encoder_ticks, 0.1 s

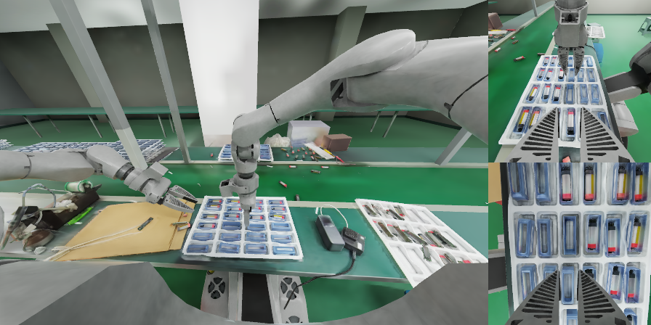R joints 27 -5 -120 -97 96 -61 13, 149 25 66, 0 -1 -100, 100 -5 0, 32. L joints -47 82 162 -91 -52 -21 -66, 154 249 152, 0 -76 -65, -100 0 0, 38. Base. Camera -236 24 577, 86 2 -50, 1 -100 -2
2352,1987,679,948,3135,1351,2193,32,1514,2978,3886,1016,1452,1811,1292,38,0,0,2048

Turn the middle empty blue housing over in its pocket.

2359,1956,670,913,3135,1358,2184,34,1514,2978,3886,1016,1452,1811,1292,40,0,0,2048
